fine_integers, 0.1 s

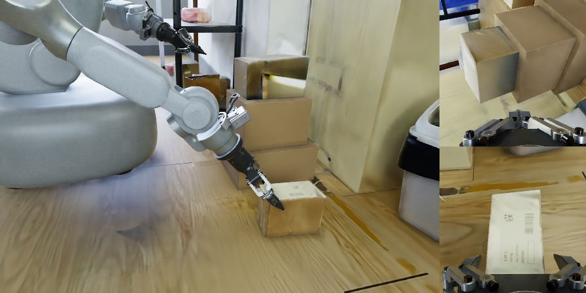R 458 -558 94, 64 -7 -77, -11 -99 0, 97. L 404 -29 366, 70 -62 -35, -8 43 -90, 0. Camera 159 -1120 507, 25 88 -41, 96 -27 1
45783,-55778,9437,29094,-1655,10611,9660,40390,-2864,36605,-6167,20910,-12709,0

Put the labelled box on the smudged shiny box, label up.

46526,-55796,8252,29111,-1679,10595,9660,40394,-2868,36615,-6176,20900,-12705,0
